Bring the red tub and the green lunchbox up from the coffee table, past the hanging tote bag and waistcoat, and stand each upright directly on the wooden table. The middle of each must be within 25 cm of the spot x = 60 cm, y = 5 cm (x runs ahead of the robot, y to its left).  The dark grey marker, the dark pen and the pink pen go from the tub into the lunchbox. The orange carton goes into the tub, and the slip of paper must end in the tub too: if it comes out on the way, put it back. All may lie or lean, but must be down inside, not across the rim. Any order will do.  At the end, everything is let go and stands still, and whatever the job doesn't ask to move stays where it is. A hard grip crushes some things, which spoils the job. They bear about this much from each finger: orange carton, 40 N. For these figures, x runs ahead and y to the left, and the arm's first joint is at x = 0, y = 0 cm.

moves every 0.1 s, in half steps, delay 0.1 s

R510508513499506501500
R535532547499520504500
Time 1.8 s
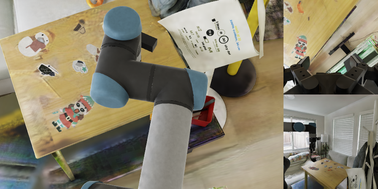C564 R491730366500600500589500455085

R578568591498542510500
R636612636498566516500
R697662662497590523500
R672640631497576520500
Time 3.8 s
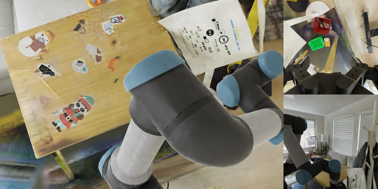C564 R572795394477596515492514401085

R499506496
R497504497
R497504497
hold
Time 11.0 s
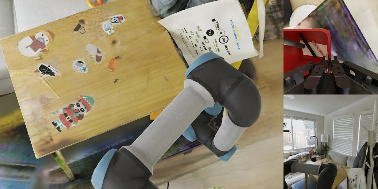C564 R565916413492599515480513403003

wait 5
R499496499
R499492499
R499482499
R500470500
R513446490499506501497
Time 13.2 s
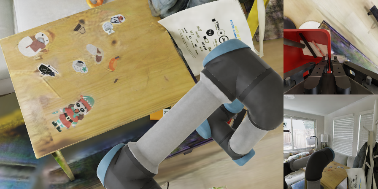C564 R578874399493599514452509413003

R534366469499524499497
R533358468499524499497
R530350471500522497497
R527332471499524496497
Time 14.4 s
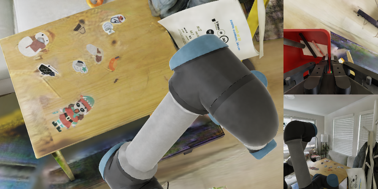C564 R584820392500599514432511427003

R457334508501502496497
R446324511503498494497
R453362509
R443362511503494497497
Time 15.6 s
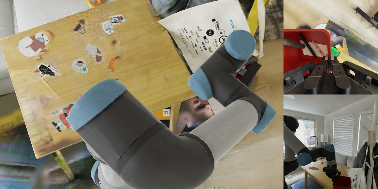C564 R561771397501598518441515421003

R411402512504478501497
R419414509504480501497
R436432506504484501497
R448446504503486500497
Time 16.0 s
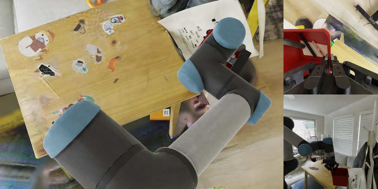C564 R551760398498598519448515416003

R466462502503490500497
R479474501503494500497
R487484501
R494488500
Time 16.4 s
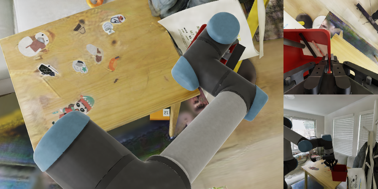C564 R547756399497598520451516414003

R497492500
R497492500
R499494501
R500496500
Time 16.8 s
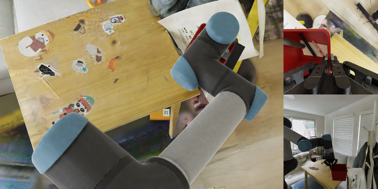C564 R546755399497598520451516414003

hold
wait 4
R490504504497498500497
R463510514497490500497
R419520529497478500497
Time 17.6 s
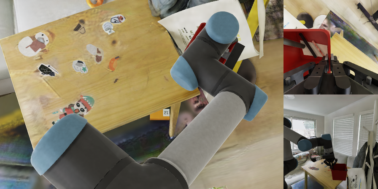C564 R546755399497598520452517414003

R365532542497464500497
R310542551497450500497
R258554549497438500497
R297546536497448500497
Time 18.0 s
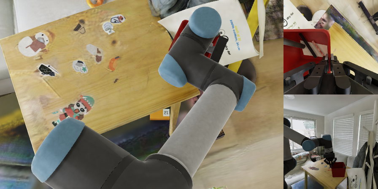C564 R529758404494598519466516407003

R266554521497442500497
R241558501497436500497
R289550496497448500497
R261556476496440499497
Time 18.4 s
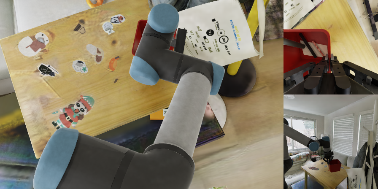C564 R500764407490598516490515402003

R246560455496436499497
R295550457496448499497
R283552438496446499497
R286552424496446499497
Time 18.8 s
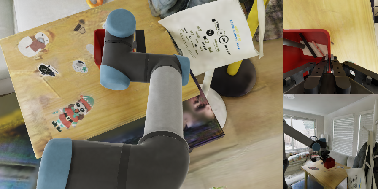C564 R473770403487598512514514402003

R290552411496446499497
R312550410497450500497
R355540423499460499497
R404530445499474499497
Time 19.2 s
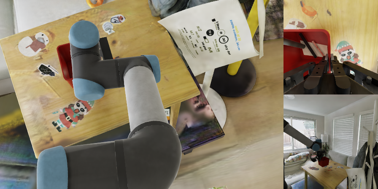C564 R449775394485599508534513407003

R445520464499484499497
R472512480499492499497
R487510487
R494508491
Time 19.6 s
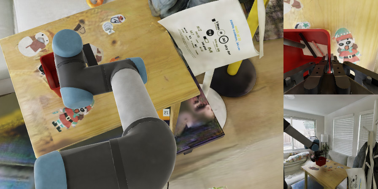C564 R442777390485599507540513409003

R497506494
R499506496
R500504497
hold
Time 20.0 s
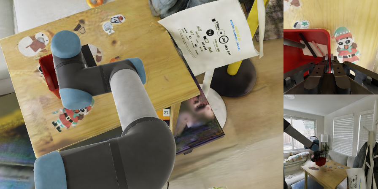C564 R442777390485599507541512410003

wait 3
R500510503
R500522503
R500534503
R501536501
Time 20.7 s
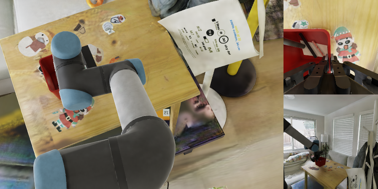C564 R442779390486599507541512409003

R501534501
R500530500
R500524500
R500518500
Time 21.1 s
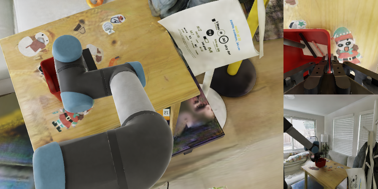C564 R442783390486599507541512409003

R501512501500500500537
R501508501500500500537
R500504500500500500537
R501504499500500500537
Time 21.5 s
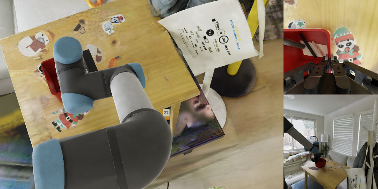C564 R442784390485599507541512410014

R501502499500500500525
R501502499500500500511
hold
hold
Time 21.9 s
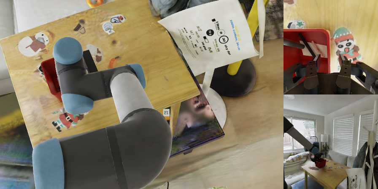C564 R442785389486599507541512409040

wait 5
R501496501
R501492501
R503484500
R503476500
R503460500
R504446499
R506432500
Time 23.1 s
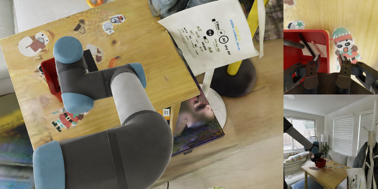C564 R443782389486599506541512409040

R507420499
R507420499
R507422499
R504436499
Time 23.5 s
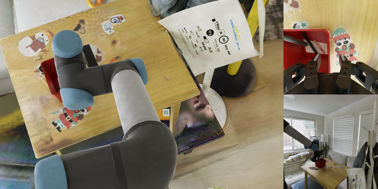C564 R443774389486599506541512409040

R503448500
R501464501
R499476501
R499484501
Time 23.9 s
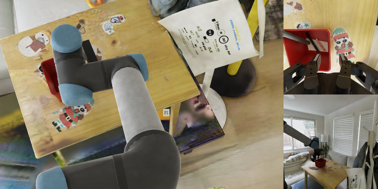C564 R444769388486599506541512409040

R499488501
R499490501
R499492501
R499492501
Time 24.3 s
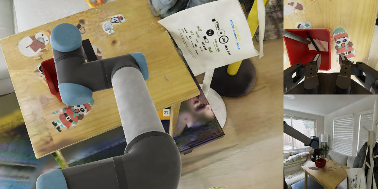C564 R444768389486599507541512409040

R499494501
hold
hold
hold
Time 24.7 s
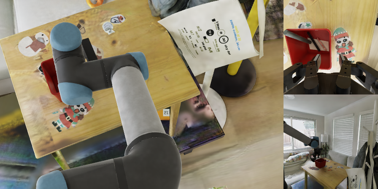C564 R444767389485599507541512410040

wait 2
R510504507499502501500
R534506526497508503500
R574510556494514503500
R623516589491524506500
R677522615489532508500
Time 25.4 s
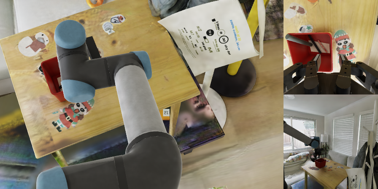C564 R449767393485599506537512408040

R732526631486540511500
R694522604487534510500
R731524602487538513500
R763526592490544515500
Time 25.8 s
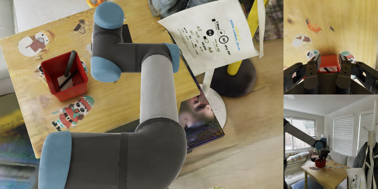C564 R473770407481598504522508403040

R716522569493536513500
R752526561493540515500
R778528544494544517500
R725524530494534514500
